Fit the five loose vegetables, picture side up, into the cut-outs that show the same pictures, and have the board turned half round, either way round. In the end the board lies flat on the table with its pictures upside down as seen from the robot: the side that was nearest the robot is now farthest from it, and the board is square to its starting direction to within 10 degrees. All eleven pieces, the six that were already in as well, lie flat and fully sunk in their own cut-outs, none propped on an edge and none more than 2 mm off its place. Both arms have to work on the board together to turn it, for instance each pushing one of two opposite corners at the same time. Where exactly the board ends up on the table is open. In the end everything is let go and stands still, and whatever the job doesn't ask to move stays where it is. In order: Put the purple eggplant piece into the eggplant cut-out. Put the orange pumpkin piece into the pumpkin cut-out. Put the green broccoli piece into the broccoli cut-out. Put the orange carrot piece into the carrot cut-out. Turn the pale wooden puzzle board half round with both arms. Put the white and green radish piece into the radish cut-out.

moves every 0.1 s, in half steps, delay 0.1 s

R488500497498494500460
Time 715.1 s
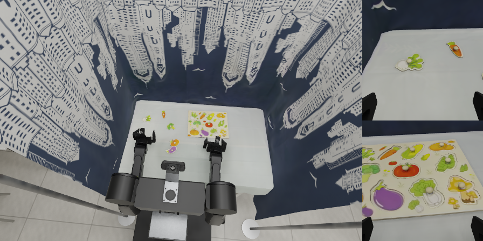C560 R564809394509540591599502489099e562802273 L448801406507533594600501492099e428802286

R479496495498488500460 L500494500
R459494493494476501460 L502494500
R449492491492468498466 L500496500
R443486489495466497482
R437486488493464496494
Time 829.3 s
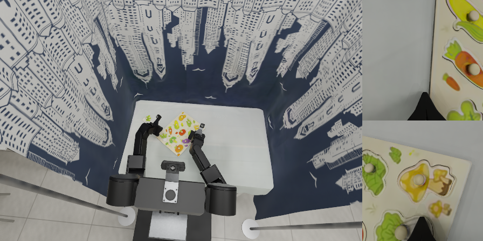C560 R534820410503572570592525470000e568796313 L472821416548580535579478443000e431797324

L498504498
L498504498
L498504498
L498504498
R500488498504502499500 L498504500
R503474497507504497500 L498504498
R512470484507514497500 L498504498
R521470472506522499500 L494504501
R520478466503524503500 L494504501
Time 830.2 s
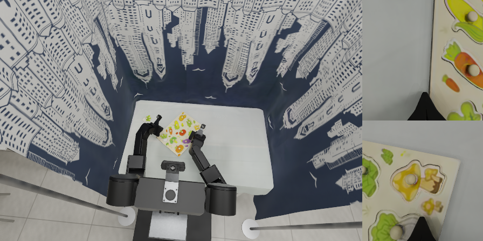C560 R537820407510572569590522463000e568796313 L473821416549580535578478442000e431797324

R513478470503520505500 L494504501
R513478478505516505500 L494504501
R511482486505514503500 L494504501
R512486492506514501500 L496504501
R504486499506510501500 L496504499
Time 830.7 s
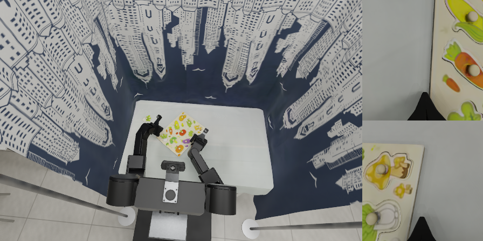C560 R540820400519574564584522450000e566798309 L473821416549580535578478442000e431797324

R501490504506506501500 L498504500
R502492509506504501500
R502500509
R501498504
R499496504 L498504500
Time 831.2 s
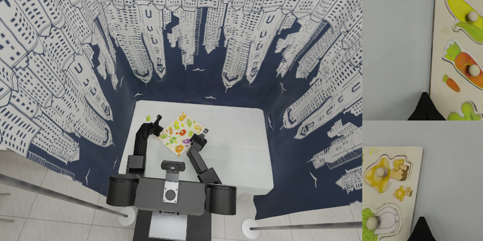C560 R540821401520573565582523448000e564798309 L473821416549580535578478442000e431797324

R499496506
R499496506
R502496502
R502494500
R502494500
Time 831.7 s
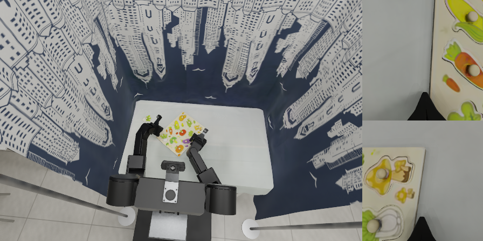C560 R540821402521573566582524448000e563798309 L473821416549580535578478442000e431797324

R502494500
R502494500
R502494500
R500496500
R498496500
R498496500
hold
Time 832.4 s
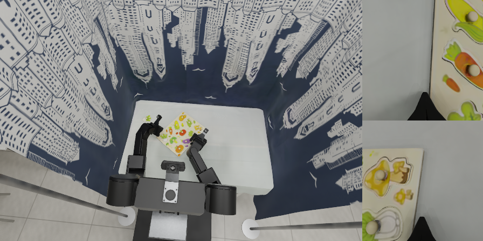C560 R540821402521573566582524447000e562799309 L473821416549580535578478442000e431797324

L498504500
hold
R498500500 L496504501
R496502501 L496504501
R495502503 L496502501
R495500505 L498502500
R500498510500496500500 L502500492
R503496515500492498500 L508498483498498500500e495504487
R510496521502490498500 L508498475498496500500e495508478
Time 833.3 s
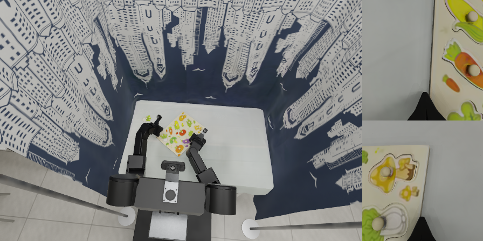C560 R538821403519572566582525449000e562799309 L473821415549580535579477443000e431797323

R512496521500488498500 L511498470
R511500515498492498500 L507498477500500500500
R513500515498492498500 L509500479
R513500517501490496500 L509500479500498500500
R514498520501490496500 L509500477500496498500
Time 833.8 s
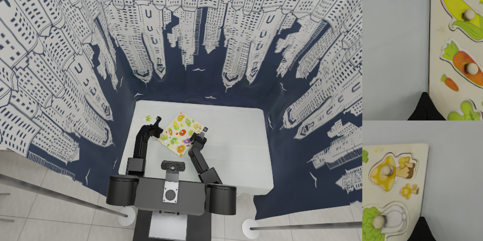C560 R538821405513572568586526456000e565798309 L473821412548580536581477446000e430798320

R510500519498490498500 L512500476e497506479
R507500522498490498500 L512502476498496498500e496506481
R508500518499494496500 L511502480
R508500512 L510502484
R506500508 L509502488
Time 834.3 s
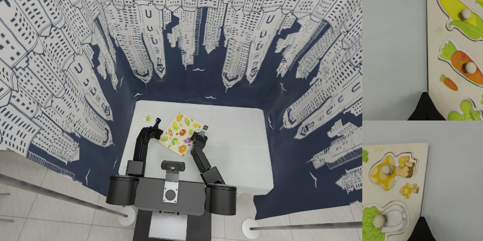C560 R539821407508572569589526462000e568797310 L473821410547579539583476450000e430799317

R506500508 L509502488
R506500508 L509502488
R506500508 L509502488
R505500503 L508502490
R503500503 L507502489
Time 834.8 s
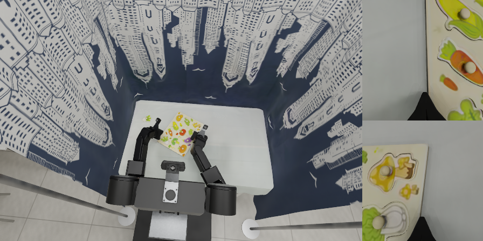C560 R539821408509572568589525463000e568796311 L473821410547579539583476449000e430799317

R504500501 L507502489
R504500501 L508502490
L507502489
L507502489
L507502489
R505498503500496500500 L510500484
R510498508500492500500 L513498478498500500500
R512498511500490500500 L516498473
R511498513500490500500 L519496471498498498500
R509500516502488500500 L524496468498492498500
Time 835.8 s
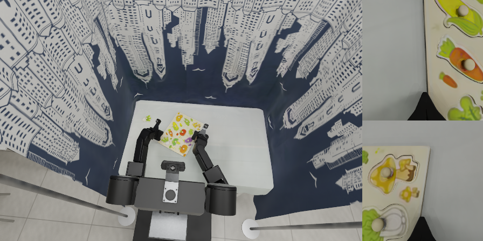C560 R540821410504573569592524469000e572795312 L474821407547580538583475451000e430800314

R510500519502486500500 L524496466499488496500e516512465
R508502520500484500500 L527496463499488496500e517510461
R507502522500484500500 L527496463498490498500
R505502522500484500500 L527496463498488498500
R503502521498484500500 L531496464499486496500
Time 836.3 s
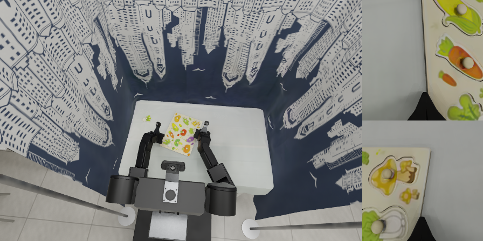C560 R541821414493572569596525484000e578792314 L476821402542580543589474462000e433802307

R501504521498482500500 L530496466499486496500
R501502523500482500500 L530496466499486496500e518506467
R500504518500484500500 L530496468498486498500e511504470
R496504518500484500500 L527496469500490500500
R493504511500490500500 L519496478500494498500
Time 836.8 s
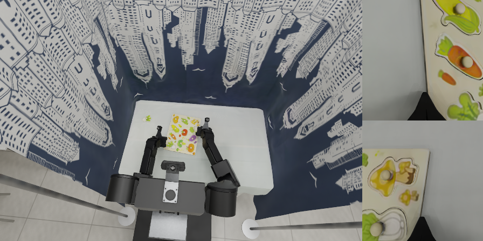C560 R542821420482572567597525499000e583788318 L479821396536579549593472476000e438803300

R492504508498492500500 L521496478498494498500
R488504508500488500500 L518498482498492498500e501500488
R488504510500488500500 L521496480498492498500e496500489
R484504507498488500500 L517500479500498500500
R500500500500500500500 L500500500500500500500
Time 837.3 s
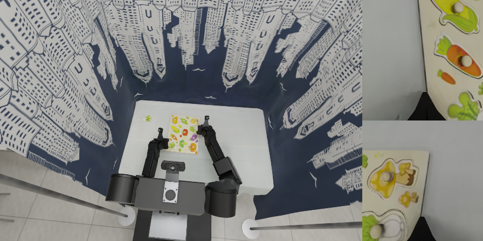C560 R542821423477572566597525507000e585786321 L482821393533579552594472482000e441804297

R500500500500500500500 L500500500500500500500
R494498499 L495500503
R494496501 L497500503
R495500497 L497500503
R495500497 L497500503
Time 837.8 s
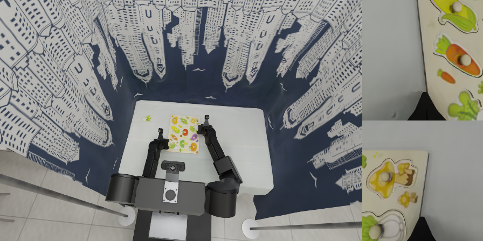C560 R542821423477572565597524508000e586785322 L482821393534579552594471483000e442804296

R495500497 L497500503
R494498499 L497500503
R496498499 L497500503
R496496501 L497500503
R496496501 L497500503
R493498505500496500500 L504498501500498502500
R492500506500494502500 L509498496500496502500
R493502511500490502500 L514498491500492500500
R495504515500490500500 L520498486498490498500e503500495
R494504519500488500500 L525498479498490498500e499500494
R494506519498486500500 L528498476500494500500
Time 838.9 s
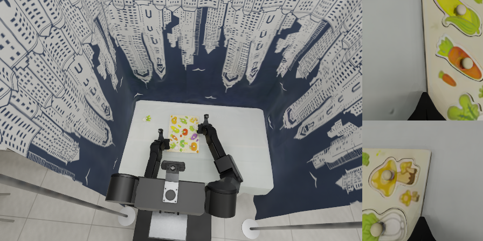C560 R541821425471572564596525515000e586783324 L483821392529579554595471491000e444804295

R490506518498484498500 L524498475500490500500
R490506518500482498500 L529498474497488495500
R492508519498482500500 L533498473497488495500e510500490
R490508518498484500500 L533500473497488497500e500500498
R492508519498486498500 L534500475500494500500
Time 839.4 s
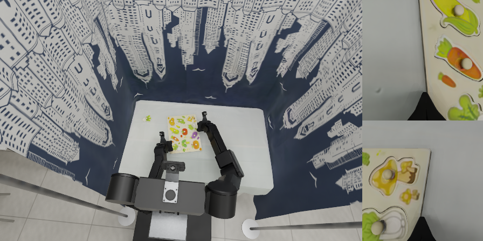C560 R538821429462571559592525530000e587779330 L487821388522579557596471504000e447804292

R489508514498484498500 L525500481500490500500
R486508515498484500500 L525500479498488498500e513500497
R486508517498484500500 L532500478497488495500e509500504
R484510517498484500500 L531502482498492498500
R478508516498484500500 L523500489498488498500
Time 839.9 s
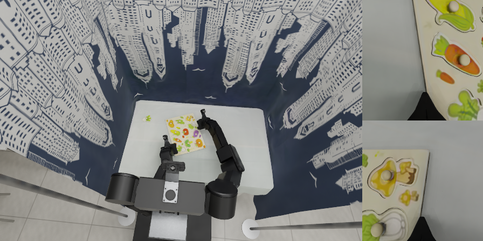C560 R536821433454571553587524543000e587774336 L492821383516579560595471513000e450804291

R476510515496484499500 L528502486498486498500e517500508
R475510513496484499500 L532502485497488497500e511500517
R475510513498484500500 L535502489498494500500
R473510510498484502500 L525500497500488500500
R475510511496484499500 L530502496498488498500e517498526
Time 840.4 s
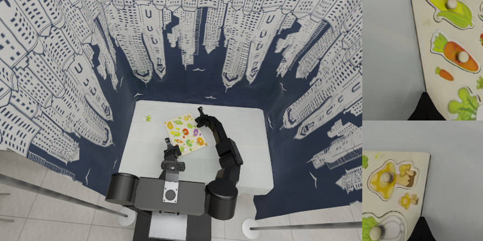C560 R533821436447571545579524556000e584768344 L496821380508578562592470525000e453804291

R473508510496484499500 L532504495497490497500e507498532
R472506504498486500500 L528500502498496500500
R475506501498490498500 L510500508500494500500
R487498503500494500500 L499496504502496500500e482500533
R496492507 L490490500502498500500e467502538
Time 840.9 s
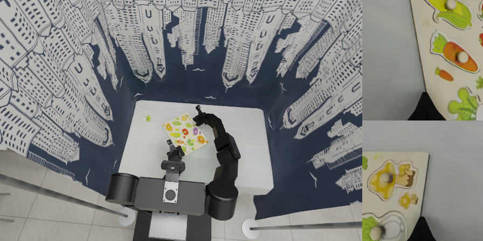C560 R529821438442571539573525563000e580763350 L499821378503579562588469535000e456804294

R500474508507500504500 L492468506509502506500
R498456510511502507500 L489450512513496505500
R495440505514502509500 L494432517518494502500e493498533
R500440502514504511500 L498420520520494500500e496498536
R502470492508500508500 L498430528521500499500
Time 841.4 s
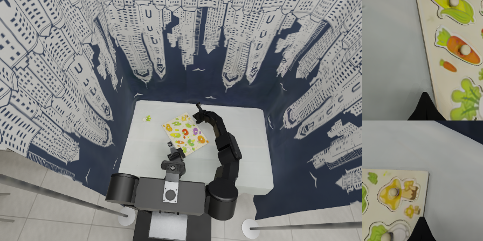C560 R528812440439566544573524564000e582763349 L499819374497578563590474536000e454804297

R502492492 L495444532516498493500
L492460527512498494500
L489462528511498496500
R503502497 L490462526511498496500
R503504497 L489462528511496496500
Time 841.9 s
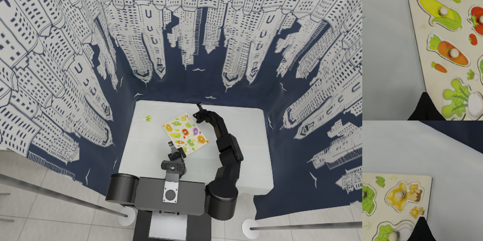C560 R528810440438564545572524565000e584764347 L500815375497576566590473535000e454804299

R502502498 L493470521509498496500
L497482512
L497492505
L497498503
hold
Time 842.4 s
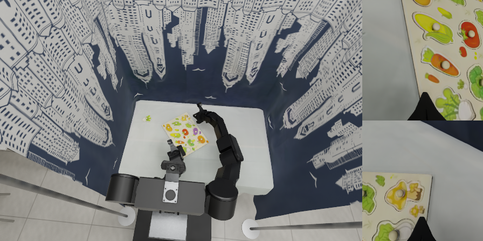C560 R529810439438564545572524565000e584764347 L499811377498573569589470534000e453803301

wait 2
L499484506504500501500
L495472511507500504500
L485470538505506503500
L479484559500512500500
L470490559502510502500
L466494560501510504500e447486564
